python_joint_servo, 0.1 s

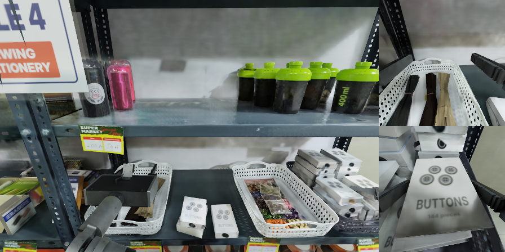R joints 141 -69 -33 -89 21 103 -54, 621 -648 99, 87 4 -50, 4 -100 0, 91. L joints -97 -117 148 -125 62 78 -21, 611 169 198, 99 -4 -14, -4 -100 0, 92. Torso joints 521. Base. Camera 129 0 516, 94 0 -33, 0 -100 -1
right.servo_j([2.462, -1.200, -0.582, -1.551, 0.365, 1.795, -0.948])
right.gripper.move(0.091)
left.servo_j([-1.690, -2.039, 2.586, -2.185, 1.082, 1.355, -0.365])
left.gripper.move(0.092)
torso.move(0.521)
base.move(0.000, 0.000, 0.000)

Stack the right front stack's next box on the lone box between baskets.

right.gripper.move(0.085)
